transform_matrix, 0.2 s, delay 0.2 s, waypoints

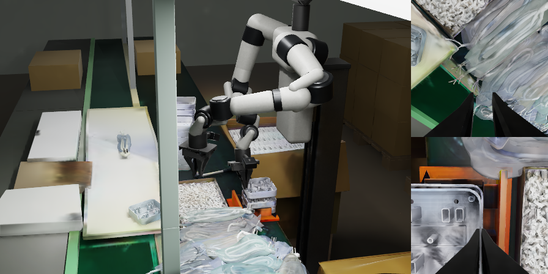R 226 195 100, -2 34 -94, 100 -1 -2, 2. L 421 336 242, 0 0 -100, -76 64 0, 19. Camera 679 1745 944, -18 -91 -38, -98 20 0
right matrix: 0.017 1.000 -0.016 0.226 0.939 -0.011 0.343 0.195 0.342 -0.020 -0.939 0.100; gripper: 0.002
left matrix: -0.644 -0.765 -0.001 0.421 -0.765 0.644 0.000 0.336 0.000 0.000 -1.000 0.242; gripper: 0.019

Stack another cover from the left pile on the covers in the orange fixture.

right matrix: 0.005 1.000 -0.002 0.227 0.936 -0.004 0.352 0.202 0.352 -0.003 -0.936 0.093; gripper: 0.000
left matrix: -0.642 -0.767 0.001 0.421 -0.767 0.642 0.000 0.337 -0.001 -0.001 -1.000 0.242; gripper: 0.020
